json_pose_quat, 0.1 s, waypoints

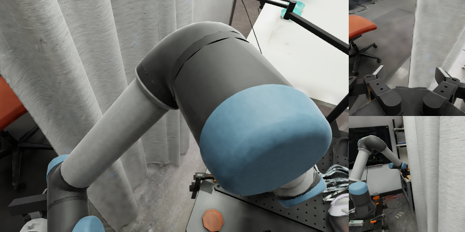R 477 346 112, 45 -69 -57, -84 -55 0, 85. Camera 96 429 734, 24 -58 -78, -92 -38 0
{"arm": {"position": [0.477, 0.346, 0.112], "rotation": [0.221, 0.779, -0.420, 0.410], "gripper": 0.085}}

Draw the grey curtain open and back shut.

{"arm": {"position": [0.491, 0.324, 0.105], "rotation": [0.242, 0.759, -0.440, 0.416], "gripper": 0.053}}
